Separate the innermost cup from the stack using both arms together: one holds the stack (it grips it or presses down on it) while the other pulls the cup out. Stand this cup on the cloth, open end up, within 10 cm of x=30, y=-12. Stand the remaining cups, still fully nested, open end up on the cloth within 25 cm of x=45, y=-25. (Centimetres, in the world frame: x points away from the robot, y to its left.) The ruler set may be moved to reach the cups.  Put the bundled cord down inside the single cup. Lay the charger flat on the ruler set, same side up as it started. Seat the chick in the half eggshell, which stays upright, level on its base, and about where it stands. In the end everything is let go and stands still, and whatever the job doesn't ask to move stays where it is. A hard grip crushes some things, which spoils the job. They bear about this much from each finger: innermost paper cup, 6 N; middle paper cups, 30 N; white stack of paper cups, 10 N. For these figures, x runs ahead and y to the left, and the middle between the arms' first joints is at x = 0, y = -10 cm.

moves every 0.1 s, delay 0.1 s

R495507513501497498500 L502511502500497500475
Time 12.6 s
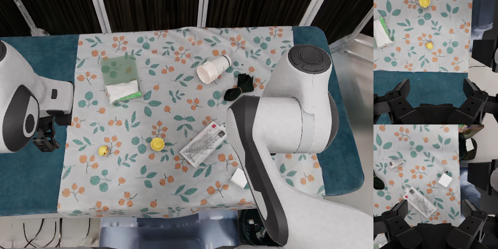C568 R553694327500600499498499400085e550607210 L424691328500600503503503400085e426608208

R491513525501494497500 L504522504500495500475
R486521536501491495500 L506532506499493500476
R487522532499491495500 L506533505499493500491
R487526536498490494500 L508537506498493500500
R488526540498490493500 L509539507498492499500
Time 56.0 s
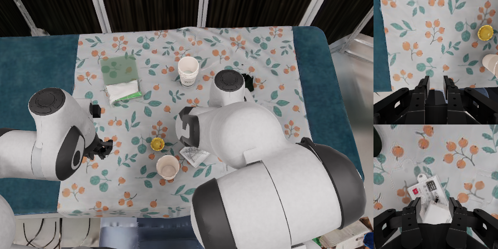C568 R535750352505600501543499410045e531606270 L440725322505600498600495503024e422603220

R522498504499472502500
R522497506499472502500
R521496507499472502500
R521497507499473502500
R521497507499473502500e507501505
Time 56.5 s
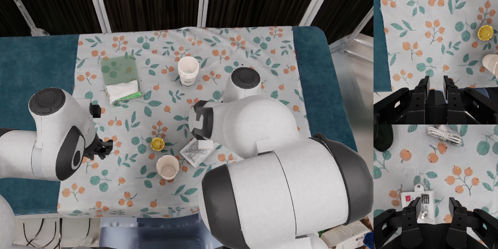C568 R545751354504600501573498432045e535606273 L440725322505600498600495503024e422603220

R522498507499473502500
R522499507499473502500
R524500508498473501500
R525502508498473500500
R526503508497473500500
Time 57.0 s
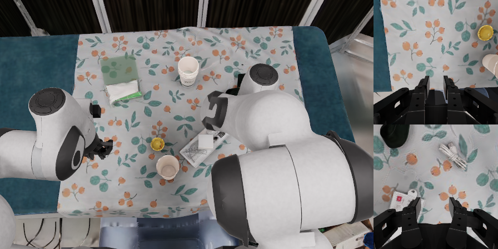C568 R552750357501600503591500459045e537606274 L440725322505600498600495503024e422603220

R526504507497474500500
R526504507497474499500
R526504508497473499500
R525504508496473500500
R517504506496482500500
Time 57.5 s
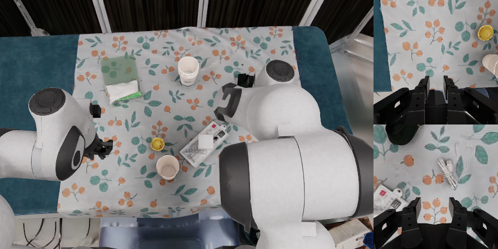C568 R562750360501600503600499498045e540608278 L440725322505600498600495503024e422603220

R516504506496484500500
R515504505497484500500
R514503505497484500500
R512503503497489500500
R510504503497491500500
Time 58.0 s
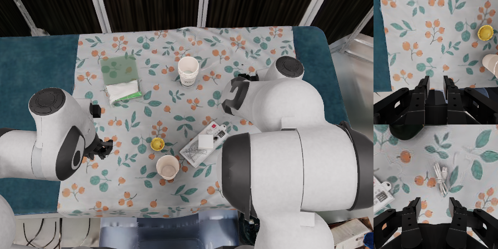C568 R568750362501600502598499518045e541609281 L440725322505600498600495503024e422603220

R509505503497492501500
R508507503497491501500
R510508503497491501500e492508513
R511508503497492500500e491509513
R509506502498494500500
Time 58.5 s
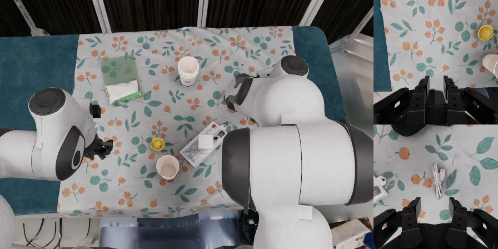C568 R570752363500600502596500528045e541610283 L440725322505600498600495503024e422603220

R507504502498496499500
R504502501
R503500501
R503500501
R503500501
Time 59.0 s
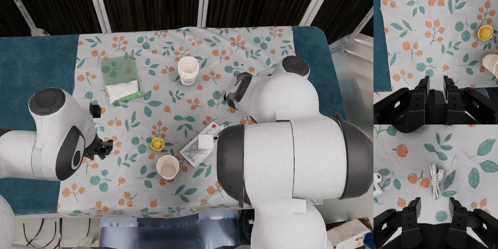C568 R571753363500600501595500533045e539611285 L440725322505600498600495503024e422603220

R503500500
R502500500
hold
hold
hold
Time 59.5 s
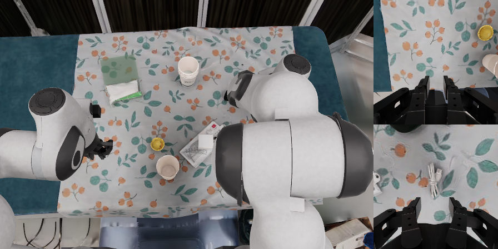C568 R572753364500600500595500533045e539611286 L440725322505600498600495503024e422603220

hold
hold
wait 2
R502506498500493500500
R503513496500486500500
R503521496500486500500
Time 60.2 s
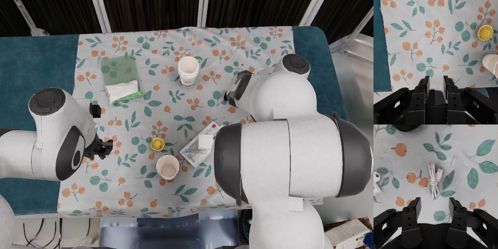C568 R572753363500600500593500536045e539612286 L440725322505600498600495503024e422603220

R503528496500490500500
R504532499501495499500e487519525
R504533501e484523527
R505524504
R504515506501499497500
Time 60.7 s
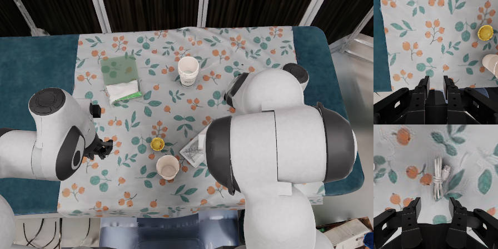C568 R572763361498600498589502545045e536616292 L440725322505600498600495503024e422603220

R502507507
R500502506
R499500505
R499500503
R499500502
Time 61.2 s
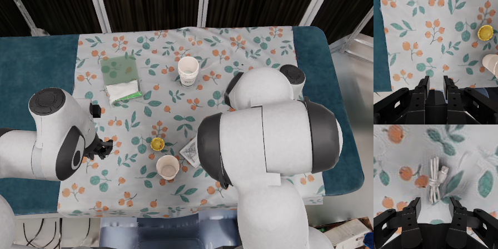C568 R573765362500600498589500545045e534619295 L440725322505600498600495503024e422603220

hold
R501500499501500500460
R501500498500500500460
R502500497500500501460
R501500497500500501470
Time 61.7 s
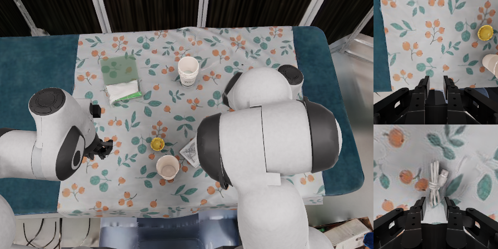C568 R572765363501600500589499546016e533619294 L440725322505600498600495503024e422603220

R495476494494505502484e495489484
R489453491487510503484e495480471
R478440487481515504484
R466433488480518505490
R456446484480518505490
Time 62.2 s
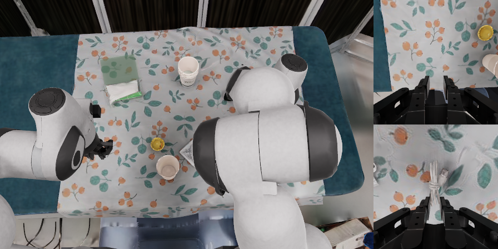C568 R569754360496599486593509534016e532616290 L440725322505600498600495503024e422603220

R455460478480517504490
R467475479483513501490
R470481477482512499490e491499494
R469481476481513499490
R474482480483511498490
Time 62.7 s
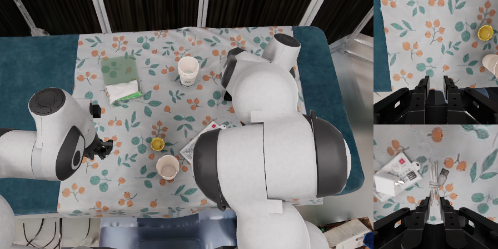C568 R553746354484593468597521514016e531613285 L440725322505600498600495503024e422603220

R472482482483512499490
R469482481481513499490
R473484484483512499490
R468485485483513499490
R464486484482514499490
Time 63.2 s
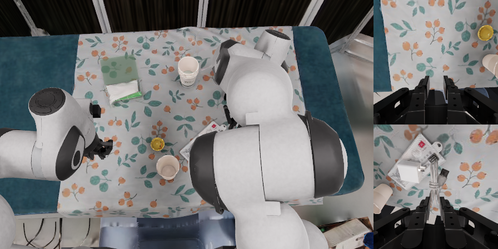C568 R543741347477586455597525498016e530613285 L440725322505600498600495503024e422603220

R469488486483512499490
R467488485482513499490e481511508
R465488484481514499490e480512509
R471489486483512498490
R470488485482512497490
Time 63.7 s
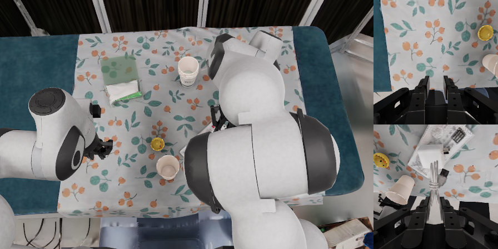C568 R529737341465575444594528478016e528614285 L440725322505600498600495503024e422603220

R467486484480513498490
R472487486482511498490
R469486485481512499490
R465486484480513499490
R470487486482511499490
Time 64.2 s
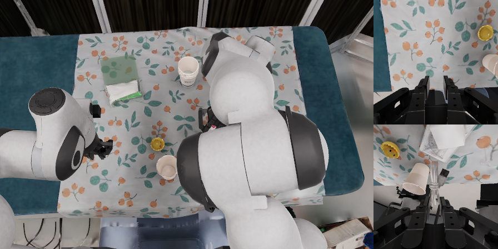C568 R516733334452561437587524457016e525616287 L440725322505600498600495503024e422603220

R468487484481511499490
R465486482480512499490
R470488483482511499490
R469488480481511499490e488504498
R470488479481511500490e488503497
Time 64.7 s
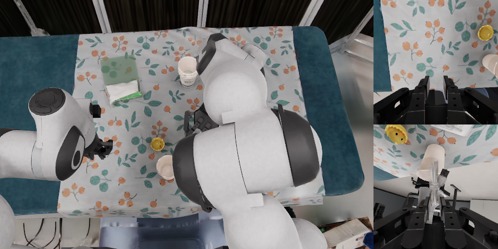C568 R504730331442549435580518443016e524617287 L440725322505600498600495503024e422603220

R471488479482510500490
R480491483486507499490
R483491485487506498490
R485490487488505498490
R485490487488505498490
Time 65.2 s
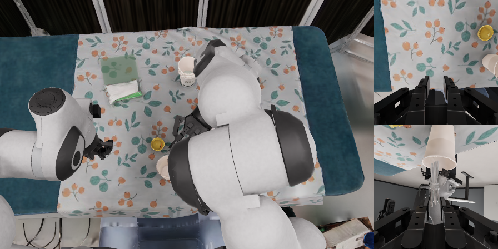C568 R495728326433538436572511432016e522617287 L440725322505600498600495503024e422603220

R486490487489504499490
R487490487489504499490
R488490488490503499490
R489490488490503499490
R488490488490503499490
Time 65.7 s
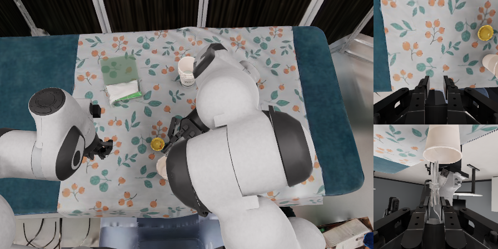C568 R491727324430533437568507427016e522617286 L440725322505600498600495503024e422603220

R489490488491503499490
R492491489492501498490
R494491490493500498490
R495490492494500498490
R496490492494500499490
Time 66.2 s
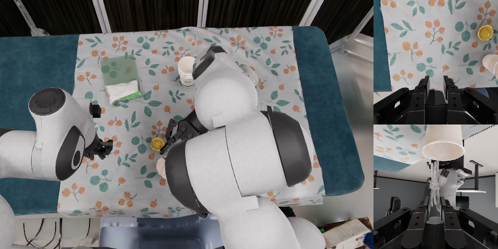C568 R489727323428531438567505426016e521617286 L440725322505600498600495503024e422603220

R496490492494500499490
R496491492494500499490
R497492494496500499490
R499494496
R500495498
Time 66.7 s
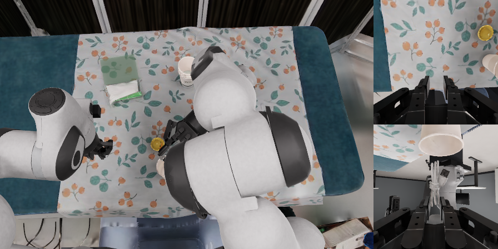C568 R488725321429529436567501426016e521617286 L440725322505600498600495503024e422603220

R501496499
R501497500
R501498500
hold
hold
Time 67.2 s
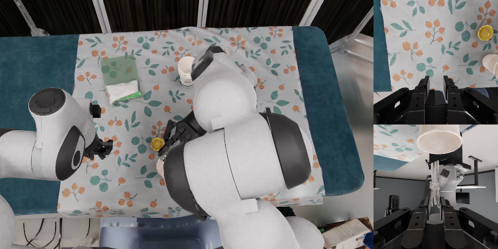C568 R488724321428529436567501425016e521617285 L440725322505600498600495503024e422603220

hold
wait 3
R500511500
R499521499
R499531500
R500540501
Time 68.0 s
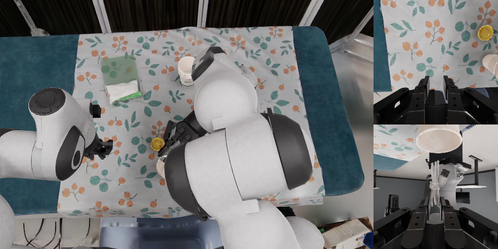C568 R488725320428528437566500425016e520618286 L440725322505600498600495503024e422603220

R501547502
R503550503
R504551505
R504550506e473541529
R503539508e478535524
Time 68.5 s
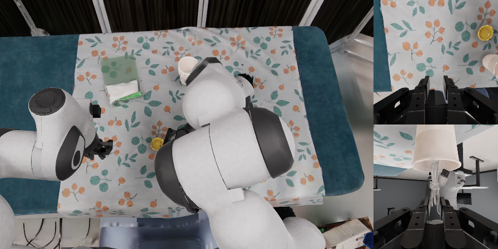C568 R487735319427528437565500424016e516622290 L440725322505600498600495503024e422603220

R503529508501497500490
R502519507501497501490
R500513507501497502490
R500510506501498502490
R500510506501498502490
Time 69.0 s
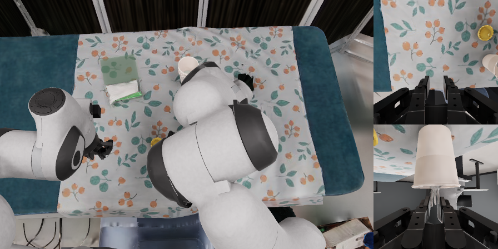C568 R488741320428530437565499424016e512628293 L440725322505600498600495503024e422603220

R501510504
R502510503
R502508501
R502504501
R501500501500500500514
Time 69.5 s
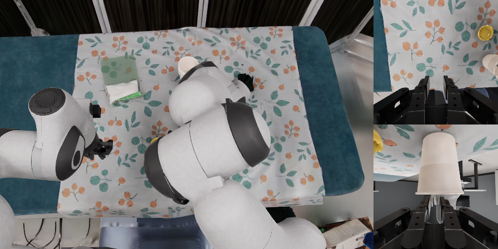C568 R488745321429529436567500426016e511630295 L440725322505600498600495503024e422603220

R500496501500500500512
R499495500500500500512
R499495500500500500506
R500496499
R500496499
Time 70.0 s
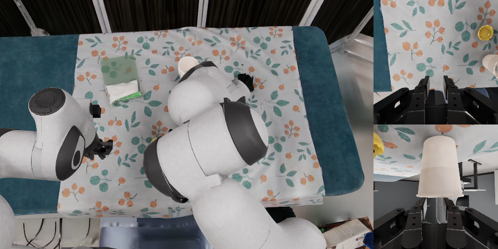C568 R488745321429529436567501426028e510631295 L440725322505600498600495503024e422603220

R500496499
R500496499
R500496499
R500497499
R500497498
R507480503
R514463508
R523450514
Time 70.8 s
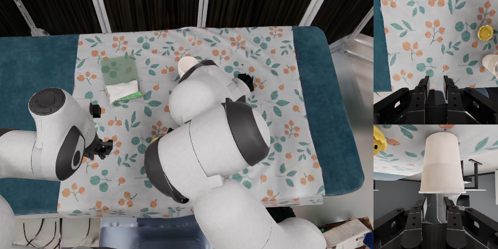C568 R488742323428528436567501425028e513629294 L440725322505600499600495503024e422603220

R529442519
R532443523
R535448526e519486495
R526467518e510494499
R516485510499497498500
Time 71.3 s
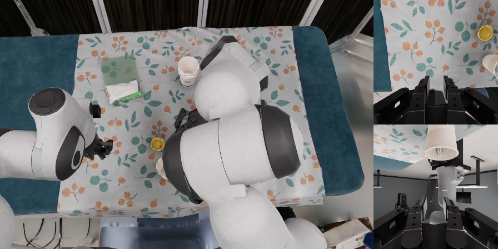C568 R498722331426528438565502424028e520621291 L440725322505600499600495503024e422603220

R507500501499496498500
R502506496499496497500
R501507495499496497500
R502507495499496497500
R501506497499496498500
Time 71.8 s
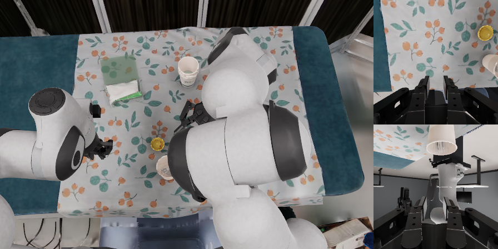C568 R500719332427528438565502424028e522621291 L440725322505600499600495503024e422603220

R500506499499497498500
R500505501
R501504502
R501503501
hold
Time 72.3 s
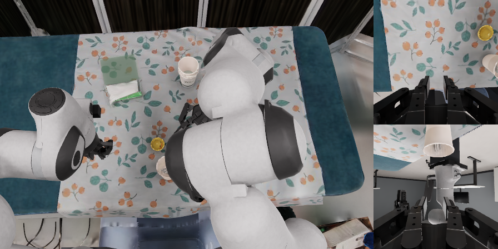C568 R500720332429529436567500426028e521621291 L440725322505600498600495503024e422603220

hold
R501498500
R501498500
R501498501
R501498501
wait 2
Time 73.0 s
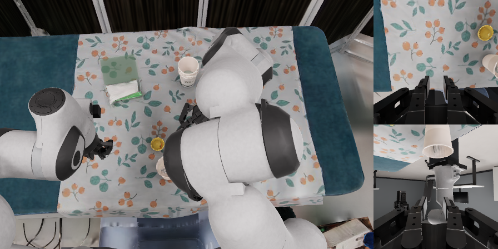C568 R500720332429529436567500426028e520622292 L440725322505600498600495503024e422603220

hold
hold
hold
hold
hold
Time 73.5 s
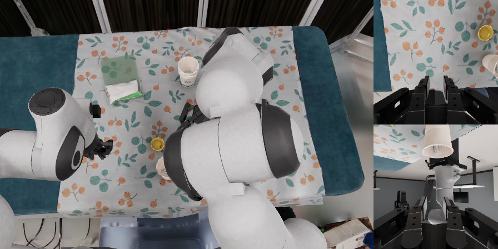C568 R501720332429529436567500426028e520622292 L440725322505600498600495503024e422603220

hold
hold
hold
hold
hold
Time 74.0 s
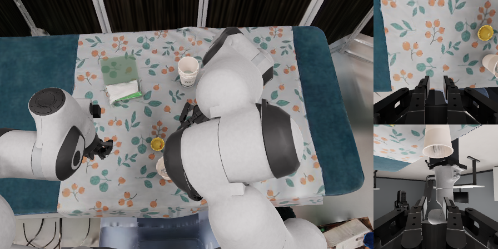C568 R501720332429529436567500426028e520622292 L440725322505600498600495503024e422603220

hold
hold
hold
hold
hold
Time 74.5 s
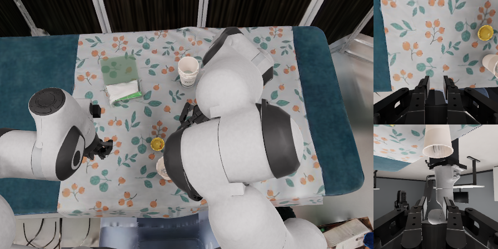C568 R501720332429529436567500426028e520622292 L440725322505600498600495503024e422603220

done
